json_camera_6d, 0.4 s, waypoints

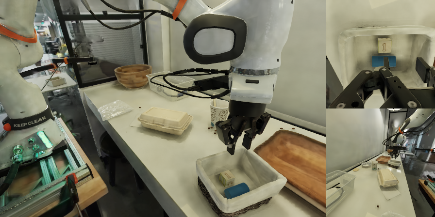R 199 102 421, 9 88 47, 95 -22 24, 47. Camera 430, -5 -89 -45
{"arm": {"position": [0.199, 0.102, 0.421], "rotation": [-0.315, -0.427, 0.848, 0.945, -0.222, 0.239], "gripper": 0.047}}

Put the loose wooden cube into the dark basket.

{"arm": {"position": [0.183, 0.073, 0.403], "rotation": [-0.316, -0.417, 0.852, 0.947, -0.186, 0.261], "gripper": 0.046}}
